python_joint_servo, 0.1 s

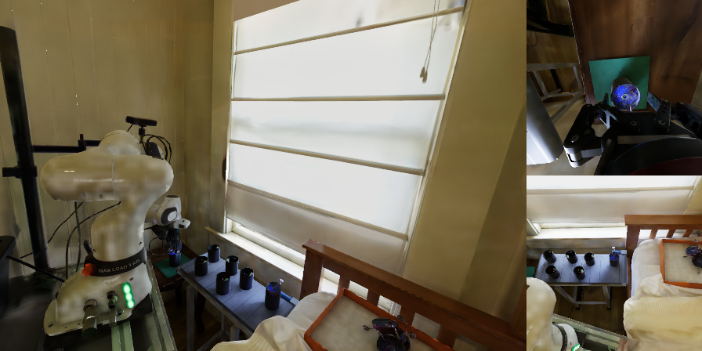R joints 83 79 -18 -83 41 155 33, 262 562 -194, 1 0 -100, -17 99 0, 85. Camera -13 -613 556, 59 78 -22, 81 -58 7
arm.servo_j([1.451, 1.386, -0.312, -1.441, 0.721, 2.700, 0.574])
arm.gripper.move(0.085)

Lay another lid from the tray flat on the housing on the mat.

arm.servo_j([1.454, 1.360, -0.309, -1.479, 0.723, 2.701, 0.566])
